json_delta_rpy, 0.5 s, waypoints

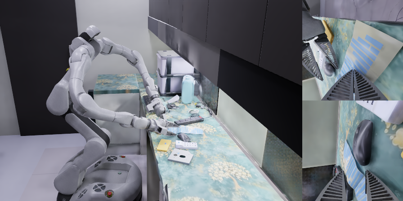R 594 -107 38, 72 56 -41, -32 -25 -91, 49. L 526 -24 15, 40 -68 -62, -32 53 -79, 0. Camera 618 -1758 854, -11 93 -34, 99 12 0

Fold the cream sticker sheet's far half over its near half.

{"right": {"position": {"x": -0.2, "y": 1.9, "z": -3.2}, "rotation": {"roll": 0.1, "pitch": 0.0, "yaw": 0.3}, "grip": 0.42}, "left": {"position": {"x": 0.0, "y": -0.1, "z": 0.1}, "rotation": {"roll": 0.1, "pitch": 0.0, "yaw": 0.0}}}
